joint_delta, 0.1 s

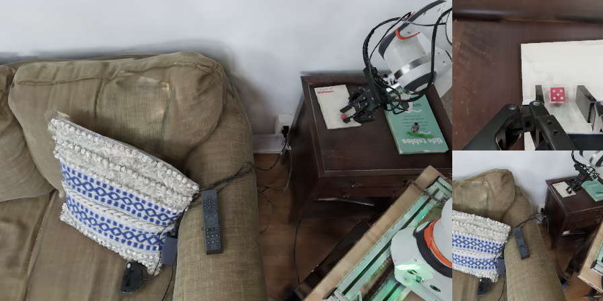R joints -35 45 -10 -118 68 131 23, 424 -277 22, 35 49 -80, 82 -58 0, 40. Camera 209 473 965, 36 -31 -88, -65 -76 0

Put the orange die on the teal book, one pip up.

R501492499492499500501499
